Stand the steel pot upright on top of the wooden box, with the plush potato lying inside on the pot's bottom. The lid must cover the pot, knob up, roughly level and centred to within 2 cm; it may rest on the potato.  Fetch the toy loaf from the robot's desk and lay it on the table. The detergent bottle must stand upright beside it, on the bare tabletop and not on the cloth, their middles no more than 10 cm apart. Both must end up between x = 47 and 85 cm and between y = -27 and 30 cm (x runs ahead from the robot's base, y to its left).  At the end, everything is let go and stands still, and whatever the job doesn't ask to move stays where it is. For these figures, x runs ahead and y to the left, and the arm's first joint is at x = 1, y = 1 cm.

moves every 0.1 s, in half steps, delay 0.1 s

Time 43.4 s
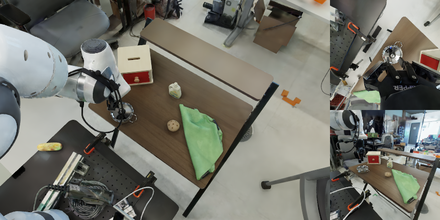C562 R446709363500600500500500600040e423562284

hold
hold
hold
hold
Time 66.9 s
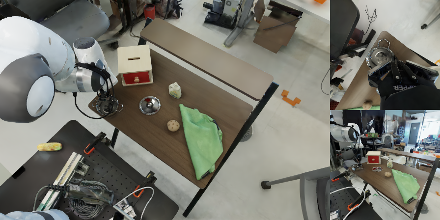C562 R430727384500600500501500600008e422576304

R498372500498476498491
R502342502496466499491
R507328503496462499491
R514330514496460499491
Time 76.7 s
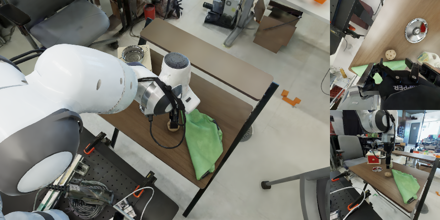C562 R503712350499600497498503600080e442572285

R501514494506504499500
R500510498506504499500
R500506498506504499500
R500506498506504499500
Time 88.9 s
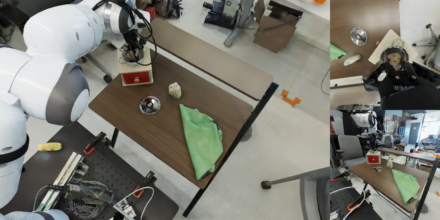C562 R459699422500600500429501570042e431593312

R498494498
R497496496
R497498494
R497498494
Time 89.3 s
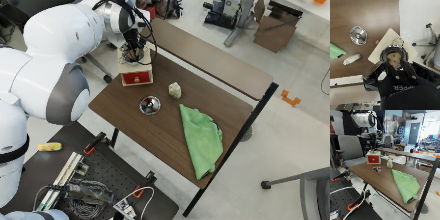C562 R459699423501600500429501570042e431593312

R497498494
R497498494
R497498494
R499498494
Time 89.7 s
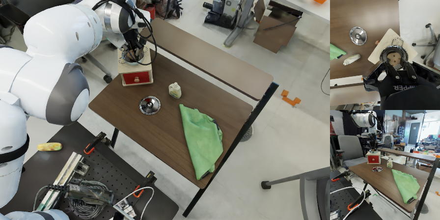C562 R459699423500600500429500571042e431593312

R499498494
R499498494
R499498494
R499498494
R499498494
R499498494
R499498494500500500514
R499498494500500500508
R499498496500500500508
hold
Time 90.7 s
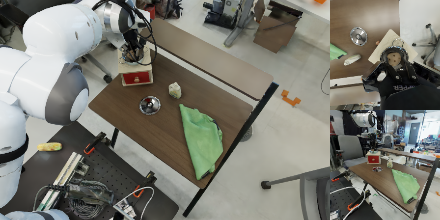C562 R459698422500600500429501571050e431593312

hold
hold
hold
hold
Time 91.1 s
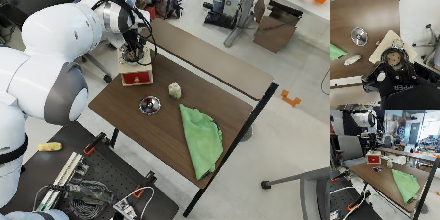C562 R459698422500600499429501571050e431591311

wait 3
R500478502
R500454502
R506420487
R511396468
R520416438
R526448414
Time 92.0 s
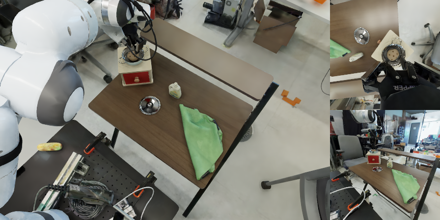C562 R461686420501600501430500571050e430586308

R528480400
R525510396
R522524401
R519530406
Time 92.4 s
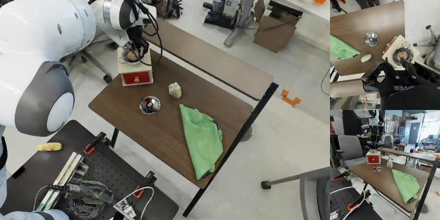C562 R467685406500600499430501571050e431577300

R518538412
R519542418
R519544422
R518550428502498500495
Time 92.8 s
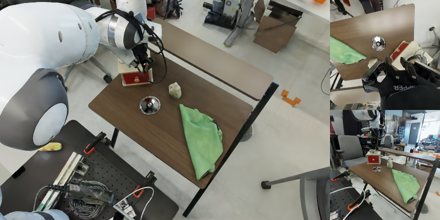C562 R471692393500600499430501571050e433573295

R519554434502498500495
R518556440
R518558448
R513556459
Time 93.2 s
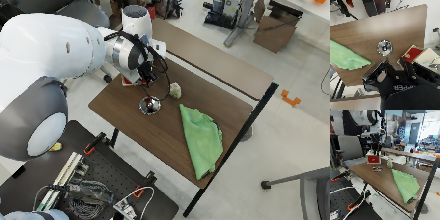C562 R474700383499600498430501572045e434572292

R511550472
R509542482
R509536492
R511532502504496497495
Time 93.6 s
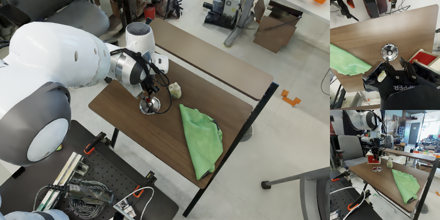C562 R476708375499600498431501572045e436572291

R510532509504496497495
R510530512504496497495
R508530513
R511528514
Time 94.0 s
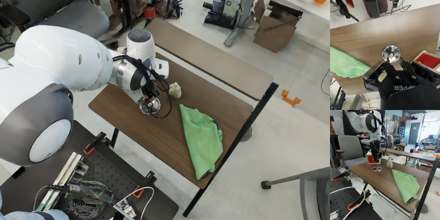C562 R476712374499600499431500572040e436573291

R511528514
R511526514
R511520516
R509514519
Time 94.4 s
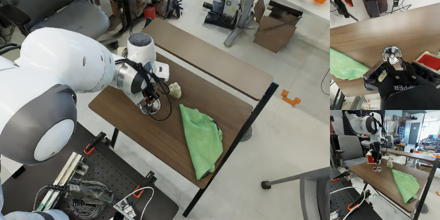C562 R476714373499600499431500572039e437574292

R509510519
R509508519
R509508519
R507508517
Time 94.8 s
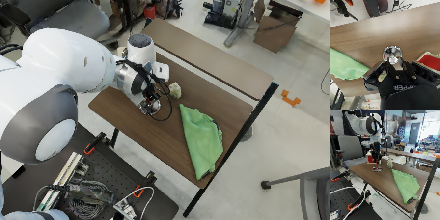C562 R477715373500600499430500571039e437574293

R505506517
R505504515
R502502512
R501500508
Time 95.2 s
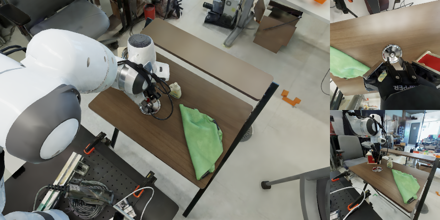C562 R477716375501600500429500570039e438575293

hold
hold
R497498496
R497498494
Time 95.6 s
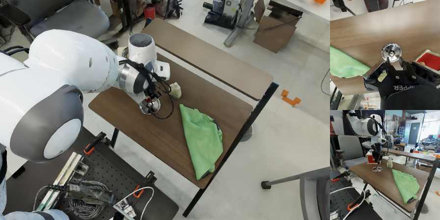C562 R478716376500600500429500570039e438576294

R497498494
R497498494
R497498494
R497498494
R497498496
R497498496
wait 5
R497516496
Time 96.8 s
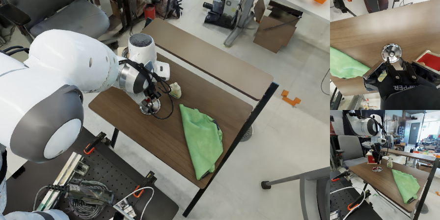C562 R477716376500600500429500571039e439576294

R497536496
R497536496
R500546500
R503548506
R505550507
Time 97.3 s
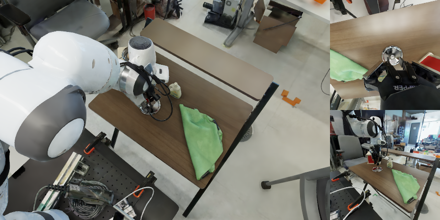C562 R476720374499600498429501571039e439577295

R508544509
R510538511
R510534512
R513532514
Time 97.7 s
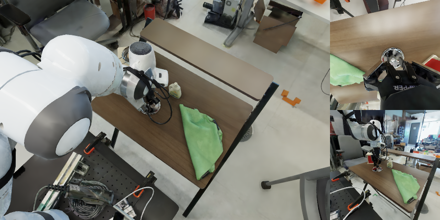C562 R475724373499600498429500571039e441580296

R513532514
R513534514
R513530516
R513526516
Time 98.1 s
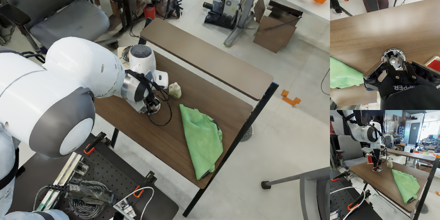C562 R475727373499600498429500571039e441581297

R513520518
R513516518
R513514518
R513514516
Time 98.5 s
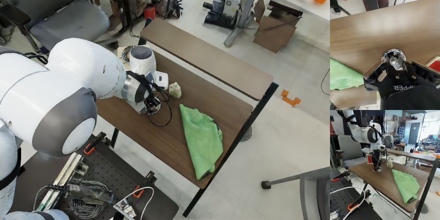C562 R476728373499600499429500571039e442582297

R511514514
R506510509
R503506506
hold
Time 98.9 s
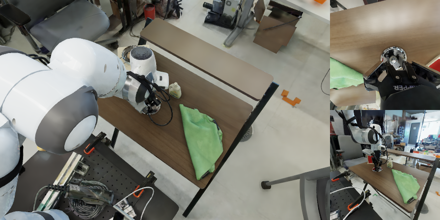C562 R477730375500600500429500571039e442583299

hold
hold
hold
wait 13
R498498498500500502460
